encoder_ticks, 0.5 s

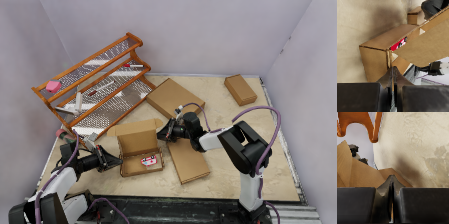R joints 34 116 51 41 -35 66, 317 61 66, 30 89 -34, 5 -37 -93, 0. L joints 21 61 13 -11 61 -22, 192 212 61, 53 -73 -43, 8 -46 88, 0. Camera -89 -3 856, 56 1 -83, 3 -100 0
2437,3365,2632,2513,1650,2804,0,2284,2738,2195,1922,2737,1792,0

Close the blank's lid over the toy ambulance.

2448,3291,2601,2458,1654,2799,0,2284,2742,2188,1906,2718,1802,0
